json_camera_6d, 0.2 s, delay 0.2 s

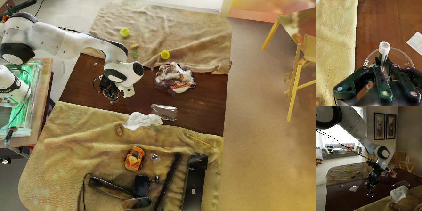R -288 -76 1339, -57 28 77, 19 -87 46, 17. Camera 1252, 0 -46 -89
{"arm": {"position": [-0.288, -0.076, 1.339], "rotation": [-0.798, -0.410, -0.443, 0.191, -0.868, 0.458], "gripper": 0.017}}

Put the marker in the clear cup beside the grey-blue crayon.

{"arm": {"position": [-0.280, -0.073, 1.343], "rotation": [-0.814, -0.386, -0.434, 0.174, -0.875, 0.451], "gripper": 0.003}}
